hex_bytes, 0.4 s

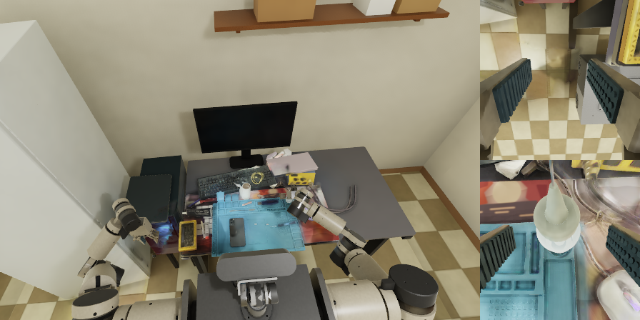R 244 1144 746, -4 85 52, 100 0 7, 75. L -447 1082 472, 4 100 0, 100 -4 7, 49. Camera 1206, -2 75 66, 100 3 0

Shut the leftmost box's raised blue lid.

7FC7F57858008008000008017FE7FE7FC80380457F
